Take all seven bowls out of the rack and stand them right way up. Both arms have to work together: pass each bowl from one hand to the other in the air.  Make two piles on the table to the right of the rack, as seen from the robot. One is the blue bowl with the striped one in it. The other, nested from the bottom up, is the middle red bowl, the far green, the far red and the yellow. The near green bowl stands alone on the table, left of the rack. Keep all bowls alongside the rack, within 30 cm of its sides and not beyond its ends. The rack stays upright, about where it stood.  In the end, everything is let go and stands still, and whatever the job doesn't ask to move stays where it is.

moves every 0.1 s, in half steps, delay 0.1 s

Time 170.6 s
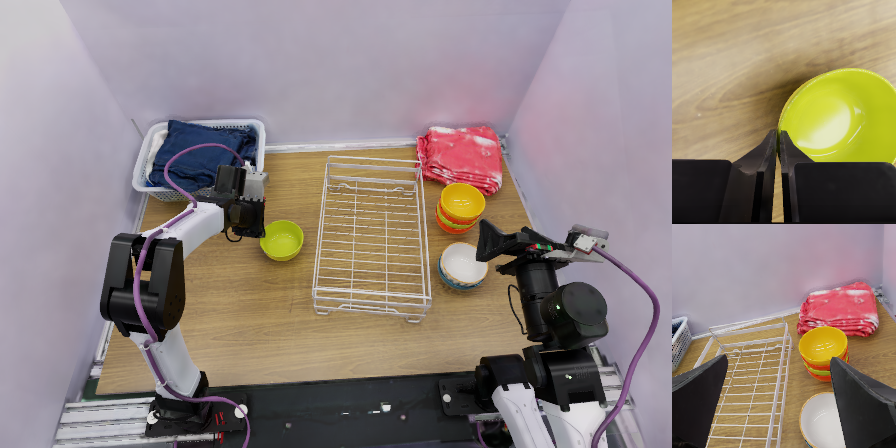C557 R580636343501487599596529502084 L457706384528582549595483474004

L494516494
L494518492
L494516492
L494510496
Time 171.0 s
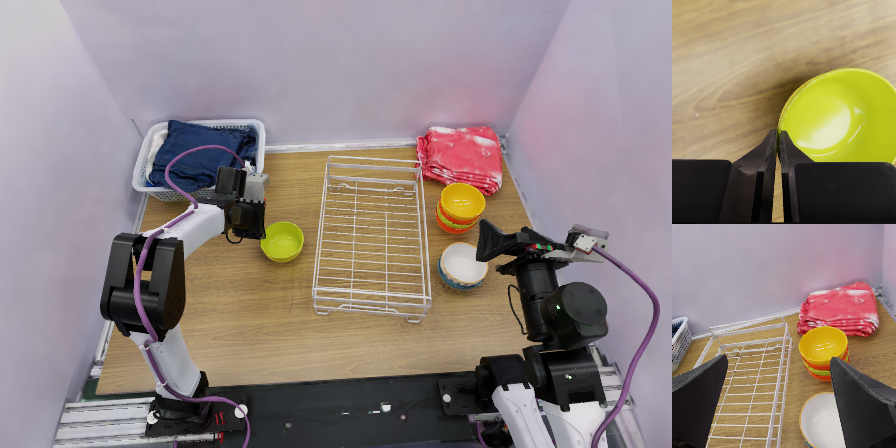C557 R580636343501487599596529502084 L457708383528582549595483474004

L496504500
L496504498
L496504498
L496504496
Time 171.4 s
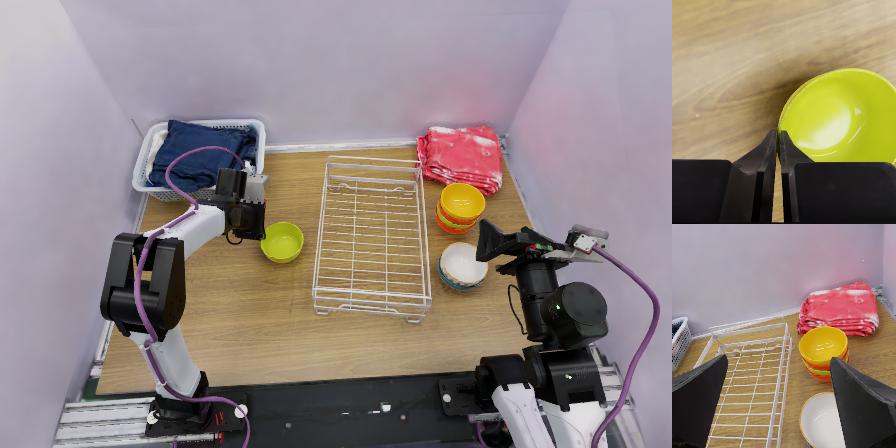C557 R580636343501487599596529502084 L457708383528582550595484473004

L496504496
L496504496
L496504496
L498504496
L498504496
L498504496
L498504496
L498504496
L498504496
L498504496
L498504496
L498502496
L498502496
L498502496
L498502496
L498502496
L498502496498500500521
L498502496498500500521
L500500498500500500518
L506490508
L507488514506500496500
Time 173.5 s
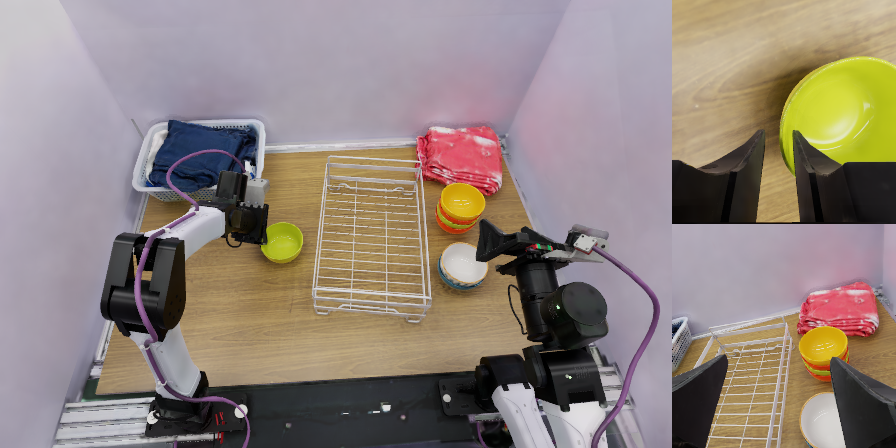C557 R580637343501487599596529502084 L456710381526584547595486474023

L505488514506500496500
L505488514506500496500
L505484514506500496500
L505482512506500496500
L503468512
L503452512
L500420508
L496390506506502496500
L488356497506502496500
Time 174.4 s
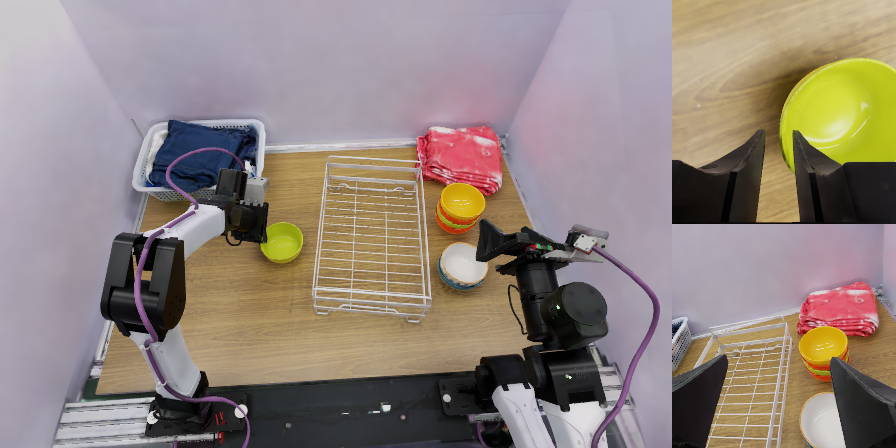C557 R580637343501487599596529502084 L456708381526585547595486474023

L481334485506502496500
L471324471504500496537
L466328456500500498537
L468352448496502498526
